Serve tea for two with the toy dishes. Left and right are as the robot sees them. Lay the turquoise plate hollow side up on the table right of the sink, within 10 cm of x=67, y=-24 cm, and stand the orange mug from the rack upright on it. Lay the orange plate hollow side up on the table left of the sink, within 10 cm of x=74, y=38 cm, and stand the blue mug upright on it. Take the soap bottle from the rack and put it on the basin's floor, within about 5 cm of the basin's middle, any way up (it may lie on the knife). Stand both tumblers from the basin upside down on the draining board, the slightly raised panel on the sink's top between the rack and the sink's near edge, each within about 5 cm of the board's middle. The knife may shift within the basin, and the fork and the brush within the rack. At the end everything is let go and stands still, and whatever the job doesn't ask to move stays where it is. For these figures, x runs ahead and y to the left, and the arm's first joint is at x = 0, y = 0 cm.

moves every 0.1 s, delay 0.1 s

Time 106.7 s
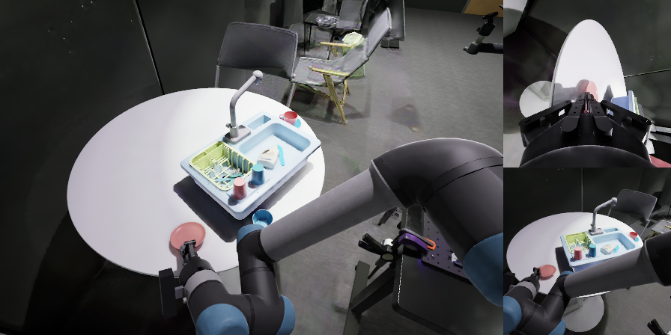C548 R459660319455555570498421561003

R499501500500501500516
R499501500500501500516
R499501500500500499516
hold
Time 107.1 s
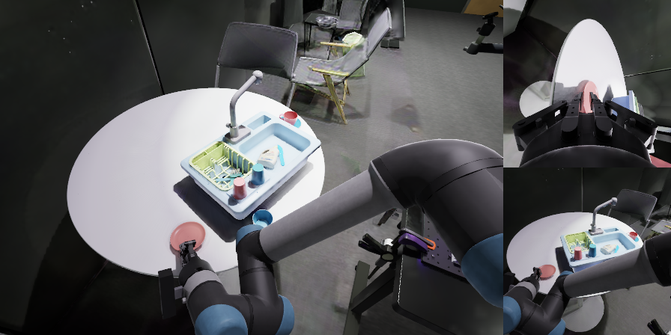C548 R458660319455555571499421561017

hold
R500499494
R501499488
R501499483
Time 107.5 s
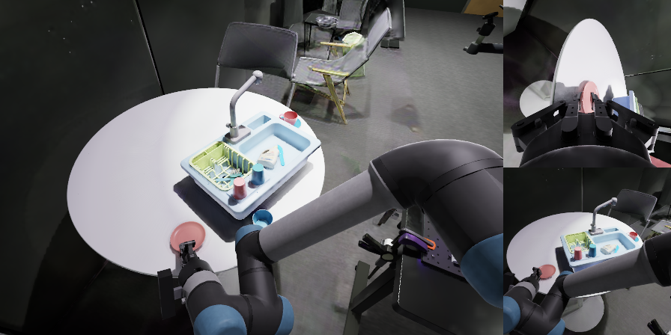C548 R458660318456555571498421561019

R501493483
R501488484
R501483487
R501477488
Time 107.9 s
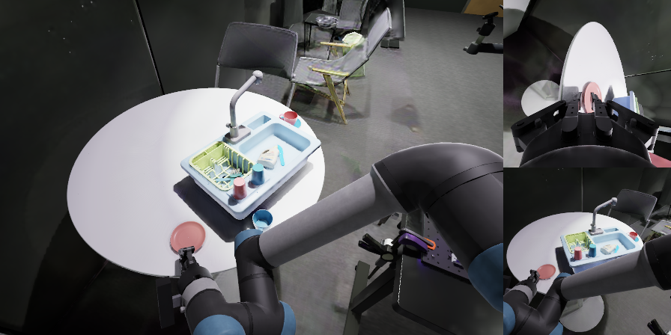C548 R459660315456555571498421561019

R500474489
R500477492
R502478495497497496500
R505479499494495490500
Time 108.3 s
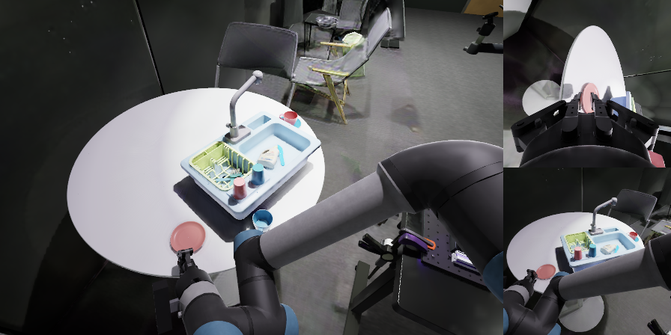C548 R459656312456556571497421561019

R508479501492492485500
R511480503490490481500
R512480504489489478500
R513481505488489477500
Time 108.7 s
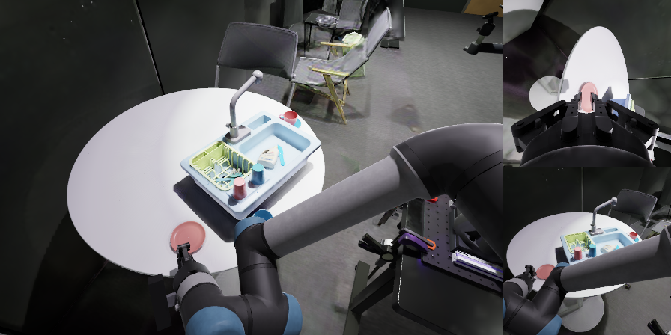C548 R460652311459564565485425565019

R514480505488488476506
R515480506487488475506
R512483505490491481506
R508486504493494487506
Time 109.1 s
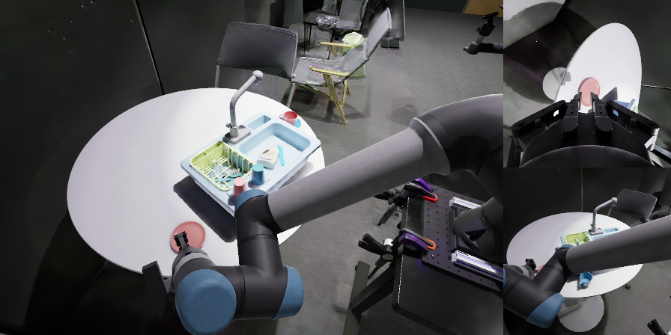C548 R463650312466576555467435569019

R504489503496496493500
R501491502498498497500
R500492502
R499493501
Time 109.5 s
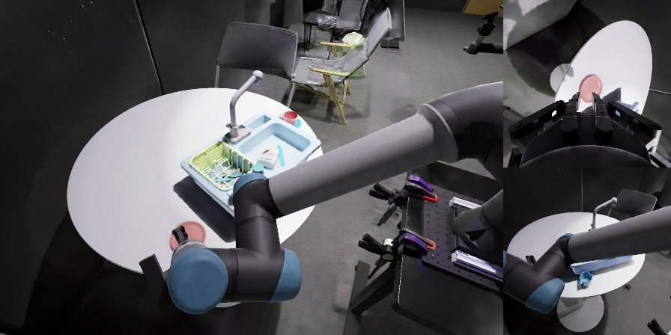C548 R465648313473583549456444570025

R499494501
R499495501
R500497501
hold
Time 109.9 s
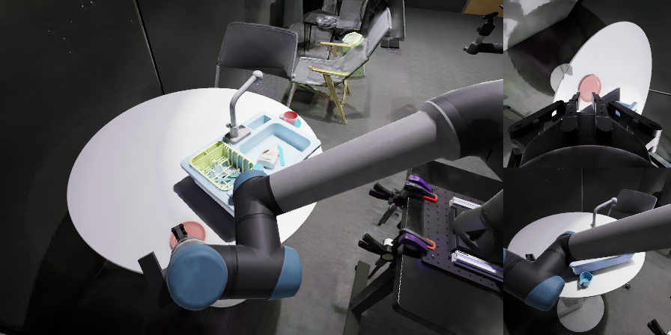C548 R465646313473583549455444570025

hold
hold
R501502500
R501502500
R501502500
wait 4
R505499504499499498500
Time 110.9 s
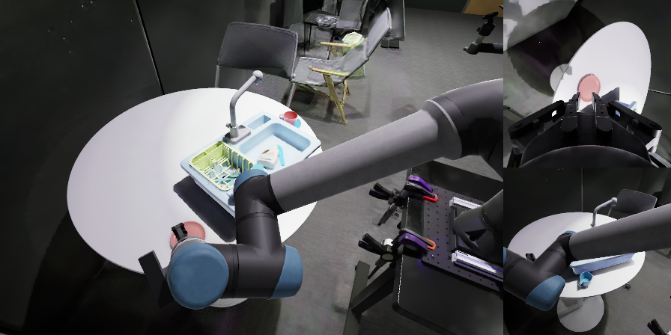C548 R465646313472583549456444570025

R521493518495497494500
R545484534490493487500
R574475549484489482500
R602468556478486478500
R587473545481488483500
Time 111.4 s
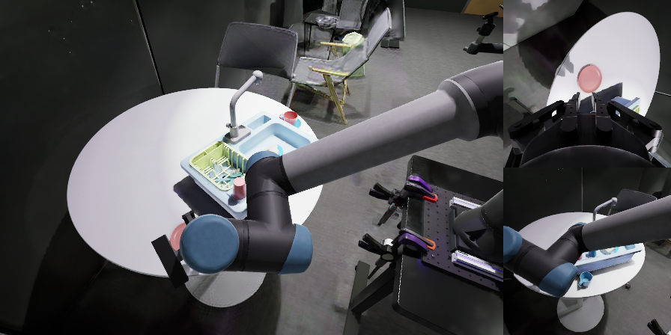C548 R474643320478588542448453571025

R600473539478487484500
R605476529476487486500
R605478521476487488500
R589483513479490491500
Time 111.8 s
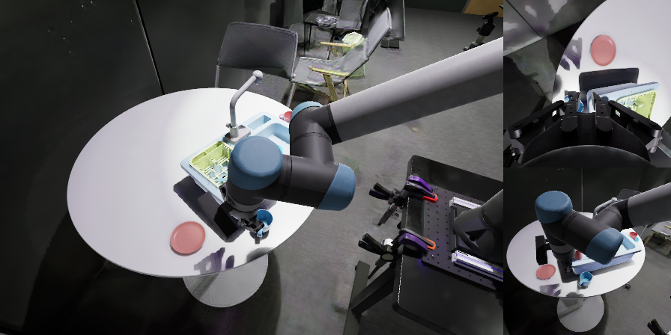C548 R498636331488597523435475571025

R563488507485493494500
R538493503491496497500
R520496501495498499500
R510498500
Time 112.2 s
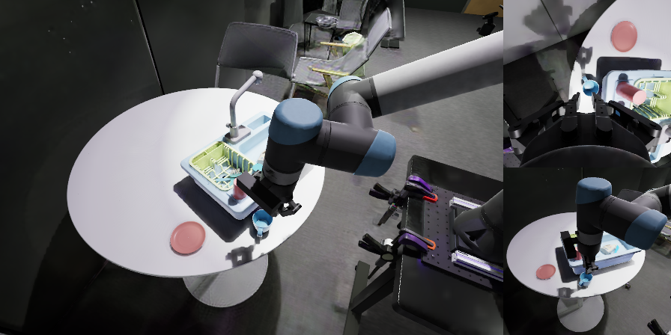C548 R515633333493599509429489569025

R505498500
R502499500
hold
hold
